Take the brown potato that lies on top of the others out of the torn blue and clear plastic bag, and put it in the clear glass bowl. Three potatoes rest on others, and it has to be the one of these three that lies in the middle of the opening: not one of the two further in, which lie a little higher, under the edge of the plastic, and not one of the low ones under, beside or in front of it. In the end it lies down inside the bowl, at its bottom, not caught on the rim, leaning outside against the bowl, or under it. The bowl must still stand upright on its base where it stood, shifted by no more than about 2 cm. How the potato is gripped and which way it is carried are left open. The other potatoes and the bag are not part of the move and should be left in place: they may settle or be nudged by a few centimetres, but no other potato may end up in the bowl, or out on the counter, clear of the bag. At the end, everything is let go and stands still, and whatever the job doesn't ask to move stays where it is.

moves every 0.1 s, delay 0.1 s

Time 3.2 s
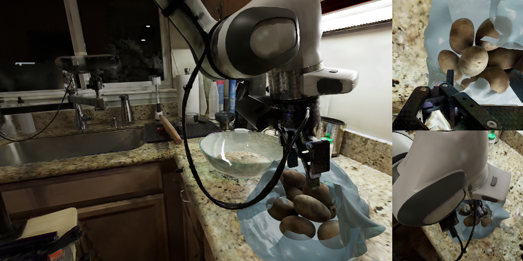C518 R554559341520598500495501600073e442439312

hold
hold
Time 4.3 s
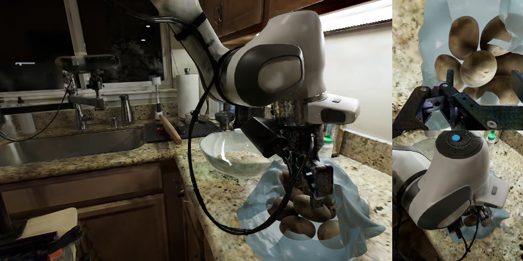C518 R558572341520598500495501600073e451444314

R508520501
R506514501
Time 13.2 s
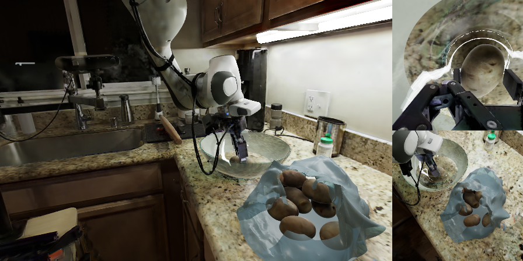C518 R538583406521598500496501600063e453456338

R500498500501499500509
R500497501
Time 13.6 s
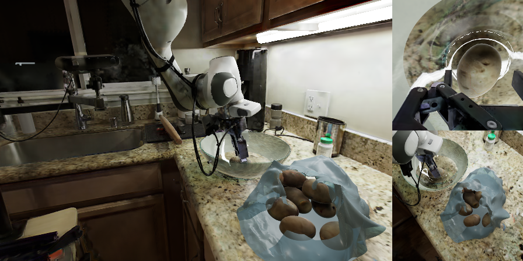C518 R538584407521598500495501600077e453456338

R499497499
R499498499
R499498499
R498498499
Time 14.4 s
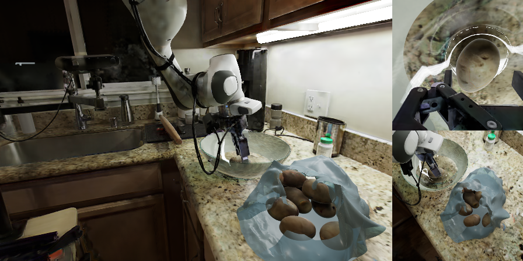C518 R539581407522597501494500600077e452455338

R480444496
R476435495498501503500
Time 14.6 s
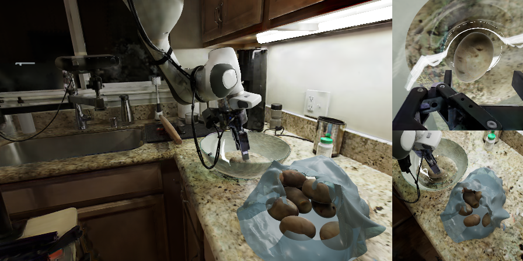C518 R538575408523597502494499600077e450452336

R475433494498501503500
R474436494498501503500
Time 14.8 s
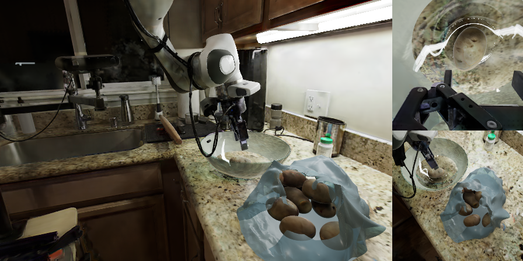C518 R537566408523597502494500600077e446448333

R477450494499501503500
R480464494499501503500
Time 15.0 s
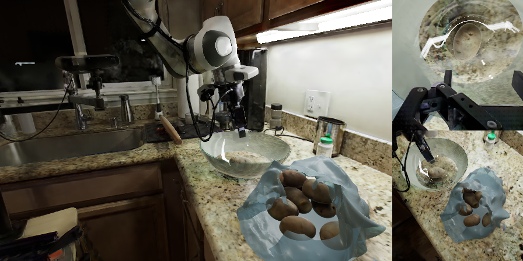C518 R535556408523597502495500600077e442444330

R484482495498501503500
R487494496498501503500
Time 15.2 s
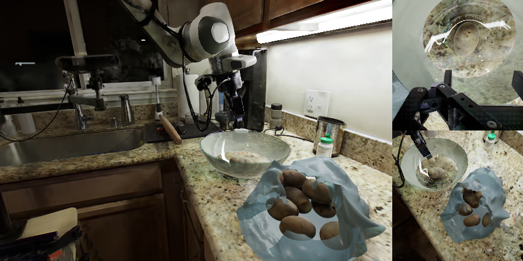C518 R533549407523597502495499600077e439442328

R490502497498500503500
R491504498499500503500
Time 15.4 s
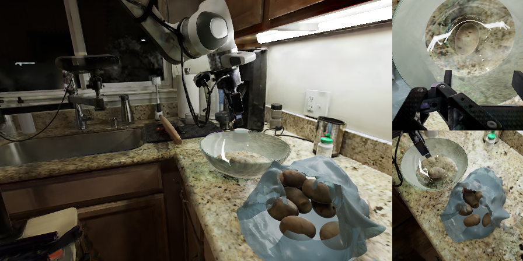C518 R532548407523597501495500600077e438441327

R492503499
R493502499
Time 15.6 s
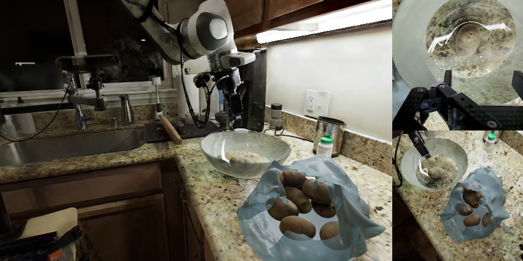C518 R532548406522597501494500600077e438441327

R494501499
R495500500
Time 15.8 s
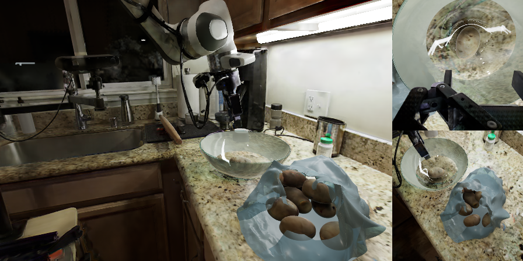C518 R531549406521598501495500600077e438441327

R497499500
R499498500
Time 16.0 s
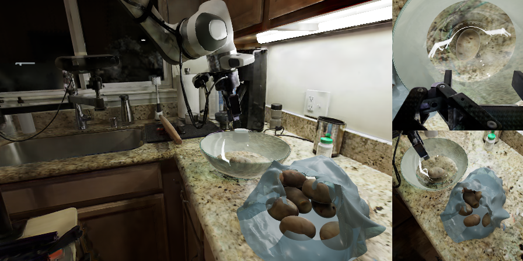C518 R530549406521598501495500600077e438441327

hold
hold
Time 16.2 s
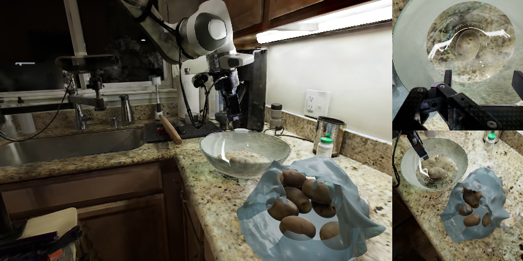C518 R530549406520598501495500600077e438441327

hold
hold
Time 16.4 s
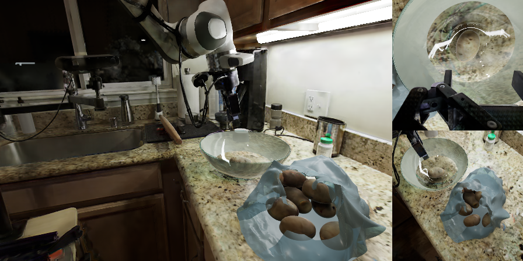C518 R530549406520598501495500600077e438441327

hold
hold
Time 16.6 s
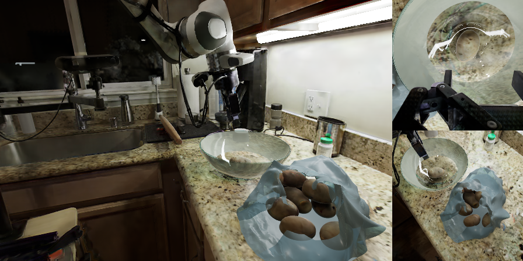C518 R530549406520598501495500600077e438441327

hold
hold
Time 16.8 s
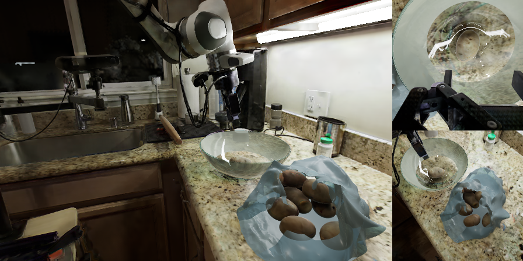C518 R530549406520598501495500600077e438441327

hold
hold
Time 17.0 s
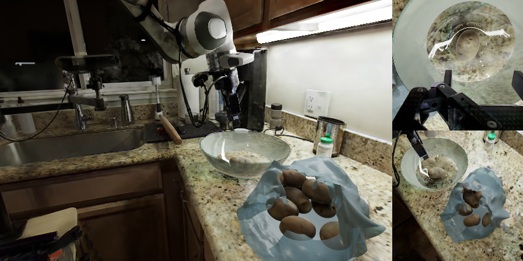C518 R530549406520598501495500600077e438441327

hold
hold
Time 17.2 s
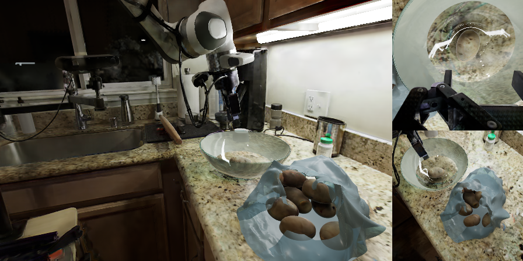C518 R530549406520598501495500600077e438441327

hold
hold
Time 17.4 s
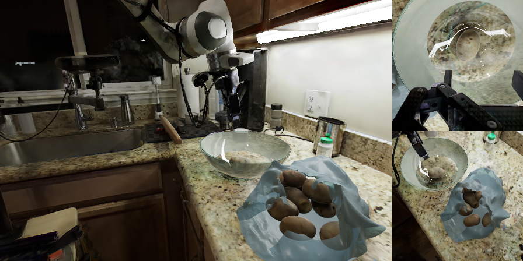C518 R530549406520598501495500600077e438441327

hold
hold
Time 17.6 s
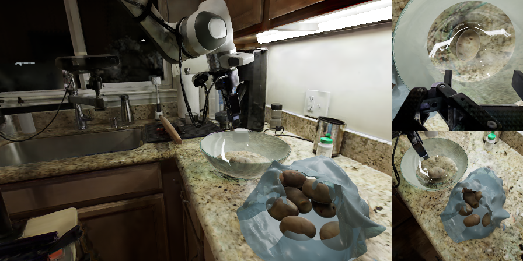C518 R530549406520598501495500600077e438441327

done
